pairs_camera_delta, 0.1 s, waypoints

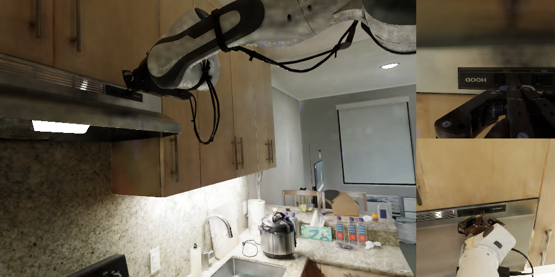R -245 -148 744, -71 37 61, -66 -2 -75, 0. Camera 742, -4 -100 7

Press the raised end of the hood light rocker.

position x=-10 y=+1 z=+6 rotation rx=-0.1 ry=-0.1 rz=-0.1 grip=+1
